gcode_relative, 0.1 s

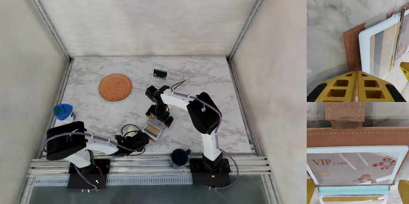R 241 -48 24, -17 8 -98, -53 -85 2, 92. L 150 15 13, 52 -45 -72, 55 -47 69, 0. Camera -173 -10 954, 51 -1 -86, -1 -100 1

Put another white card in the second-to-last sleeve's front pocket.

T1 G91 G1 X-0.3 Y-0.1 Z5.2 A-0.5 B-0.7 C1.6 S93.0
